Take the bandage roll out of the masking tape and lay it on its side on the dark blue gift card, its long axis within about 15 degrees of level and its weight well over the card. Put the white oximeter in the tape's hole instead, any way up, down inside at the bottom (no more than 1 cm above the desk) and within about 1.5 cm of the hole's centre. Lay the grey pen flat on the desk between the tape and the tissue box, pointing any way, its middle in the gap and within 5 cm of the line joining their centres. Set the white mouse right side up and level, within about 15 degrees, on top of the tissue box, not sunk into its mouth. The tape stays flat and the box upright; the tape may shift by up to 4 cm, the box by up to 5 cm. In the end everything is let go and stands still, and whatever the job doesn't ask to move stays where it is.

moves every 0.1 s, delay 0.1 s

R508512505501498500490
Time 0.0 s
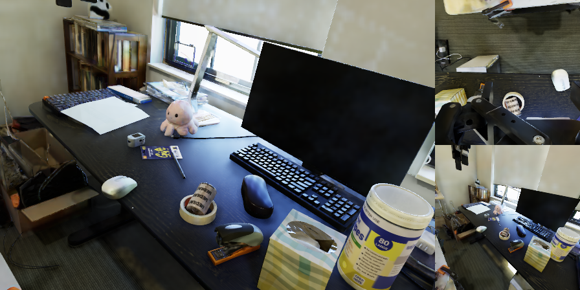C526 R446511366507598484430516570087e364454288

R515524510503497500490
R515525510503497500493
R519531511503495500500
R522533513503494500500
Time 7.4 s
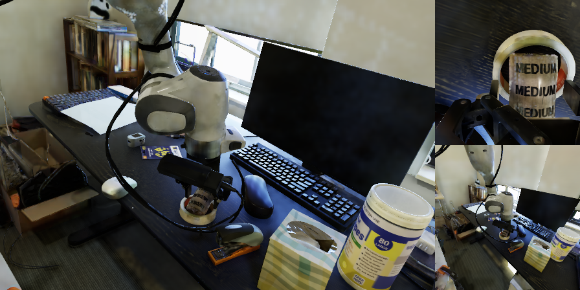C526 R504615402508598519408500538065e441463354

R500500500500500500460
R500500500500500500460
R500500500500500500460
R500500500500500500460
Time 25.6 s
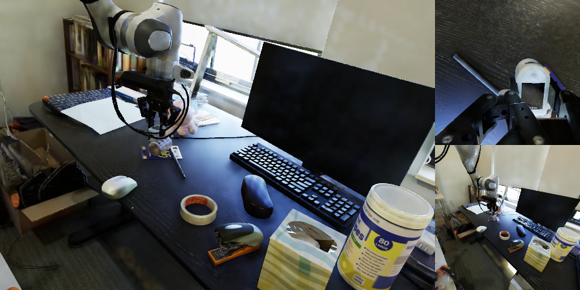C526 R465594449498600498407499538036e417459367

R523496473502493498490
R525497472502493498490
R526498471502492497490
R529500467502491497490
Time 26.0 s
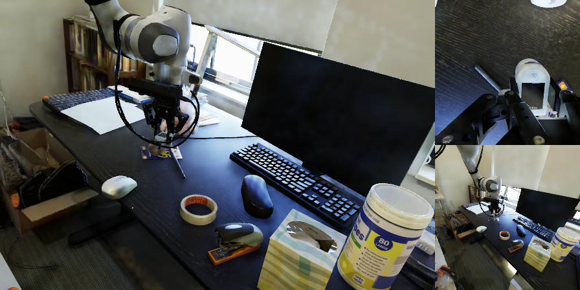C526 R471595440498600499405498533036e419458364

R523499474502492497490
R524500473502492498490
R526501472502491498490
R529502468502491498490
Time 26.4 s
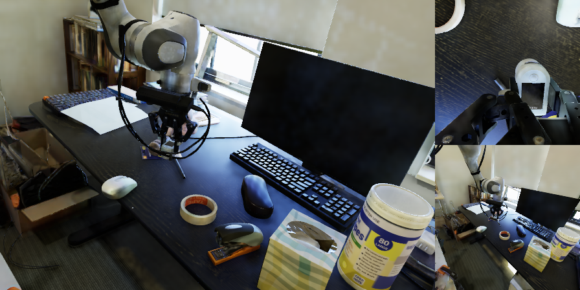C526 R478597431498600498404498527036e422457361

R523500476502493498490
R524501475502493498490
R524503474502492497490
R528505470502491497490
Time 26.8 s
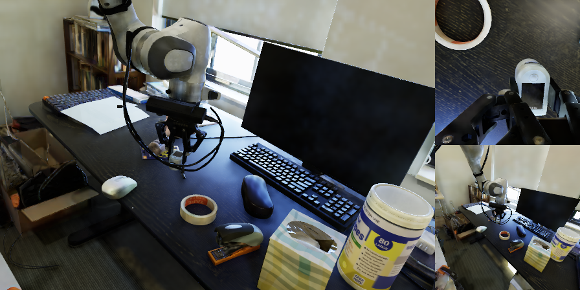C526 R485599422498600498402498521036e425457359

R522503477502493498490
R524504476502493498490
R526506475502492498490
R528509474502491498490
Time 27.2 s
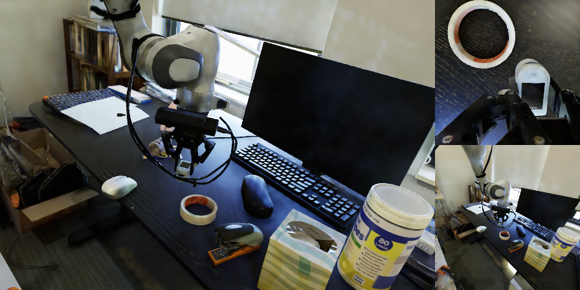C526 R491602412498600498401498515036e428457357

R524508480502493498490
R522511484502494498490
R518512489503494498490
R516512492503494498490
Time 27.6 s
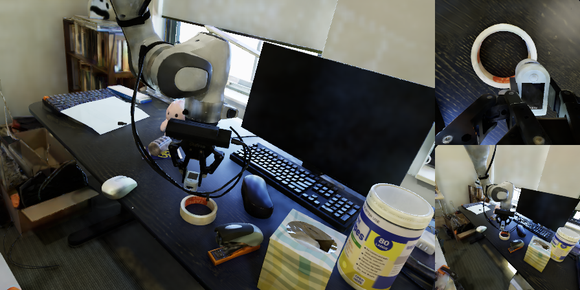C526 R496604404498600498400499510036e431457355

R515512494503495498490
R514510497503496498490
R512508499503496498490
R511507501502497499490
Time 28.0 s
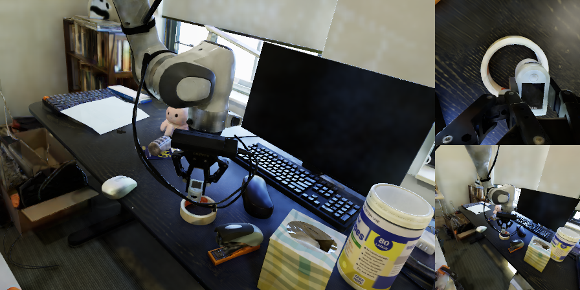C526 R499607400499600498400499506036e433458355

R511506501502497499490
R511506501503497499490
R512506501503497498490
R511504503503498498490
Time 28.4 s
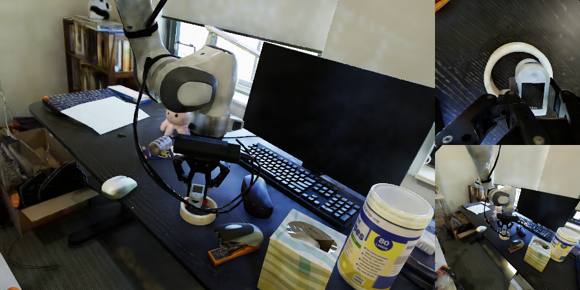C526 R500608398499600498400499504036e434459355

R509503505503498498490
R507502507503498499490
R507501508503499499490
R507501508503499499490
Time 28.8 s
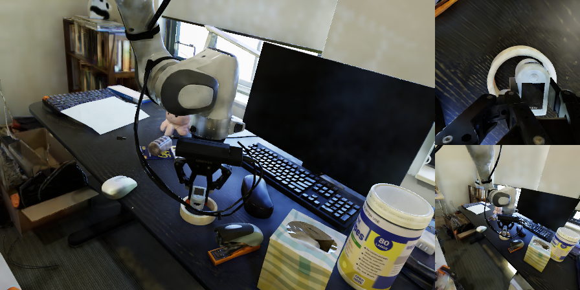C526 R501609398499600498400499504036e435459355

R507501508503499498490
R507501507
R505501505
R503501503
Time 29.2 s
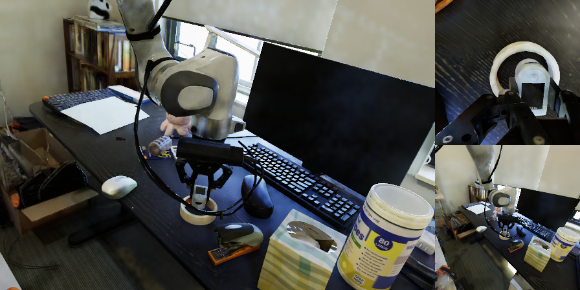C526 R502609399500600500400500503036e436460354

R502501502
hold
hold
hold
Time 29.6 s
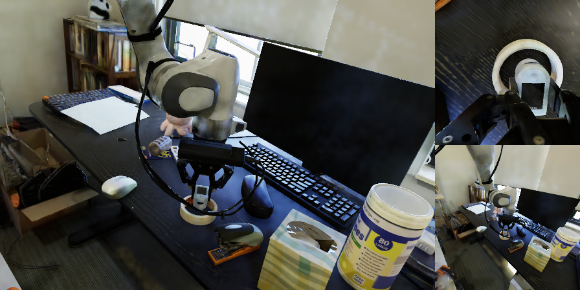C526 R503609400500600500400500503036e436460355

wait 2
R500506500
R500511500
R500514500
R500515500
R501514500
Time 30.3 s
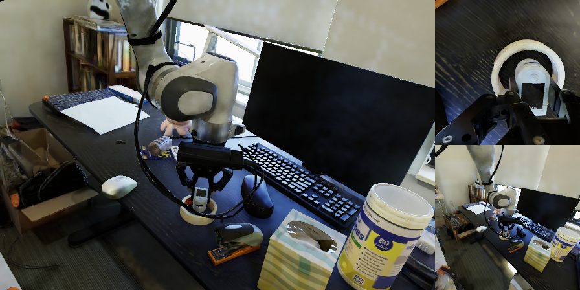C526 R502612399500600500400500503036e437461356

R501512500
R501508500
R501508500
R501508500
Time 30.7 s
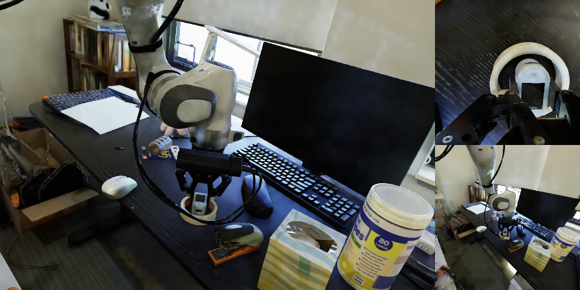C526 R502616399500600500400500503036e439463357

R501506500
R501504500
R501502500
hold
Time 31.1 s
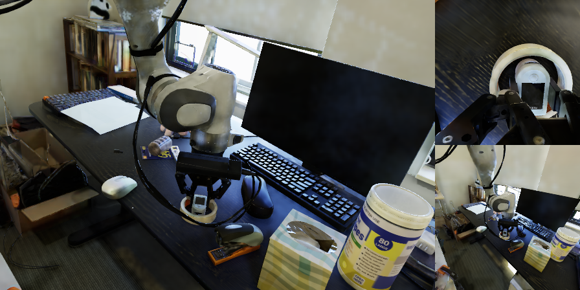C526 R502617399500600500400500503036e440464357

hold
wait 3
R499500500500500501514
R500500500500500501511
R500500500499500500511
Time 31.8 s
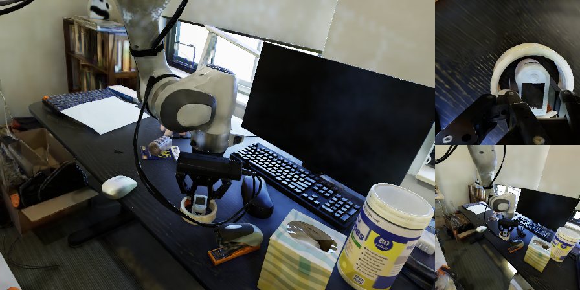C526 R503617399500600501400500503042e440464357

R500500500499500500505
hold
hold
hold
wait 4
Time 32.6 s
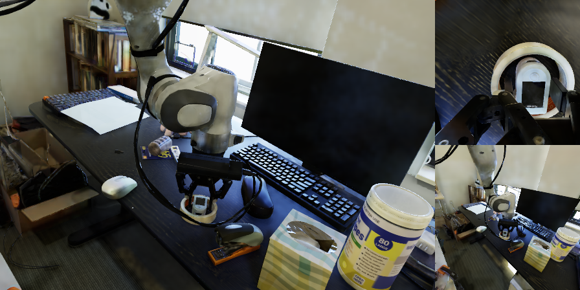C526 R503617400500600501400500503047e440464357

R499484499
R500469499
R495464512500497500500
R489462524500494500500
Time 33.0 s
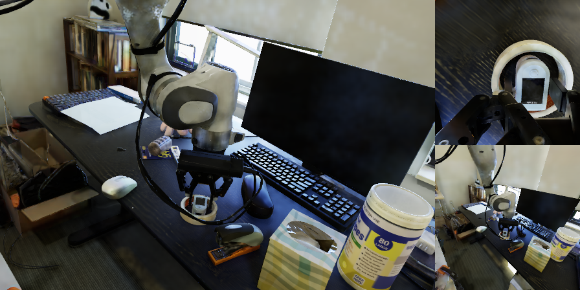C526 R503614401500600500400500502047e438463357

R484467530500493500500
R480477536499493500487
R479486539499493500487
R480491539499493500490
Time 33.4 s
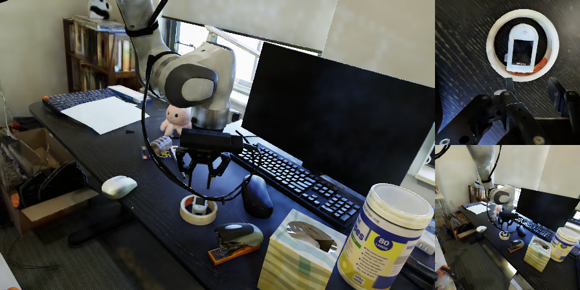C526 R499606412500600500400500493034e434461357

R482495541500493500500
R484498542500493500500
R486501541499493500500
R486504543499493500500
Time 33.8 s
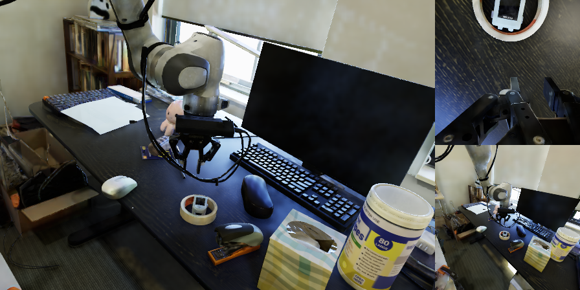C526 R493604424500600501401500484034e432462361

R486506544499493499500
R487506544499493499500
R486507545499493499500
R487507545499493500500
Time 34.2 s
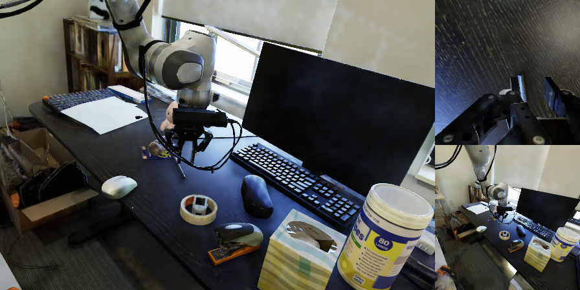C526 R487605437500600500403500475034e431465366

R488507542500494500500
R493506531500496500500
R495505526500497500500
R496505522499497500500
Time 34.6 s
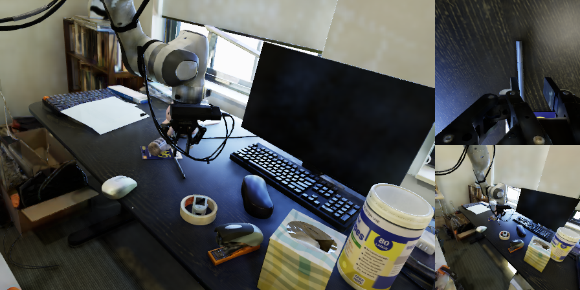C526 R483607448500600501405500469034e431469370

R496504521
R496503520499498499500
R497503517
R497503514500499499500
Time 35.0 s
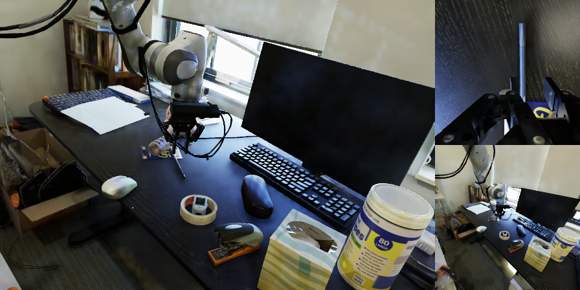C526 R482607454500600500406500466034e431472373

R498503512
R498502511500499500500
R498502510
R498502510
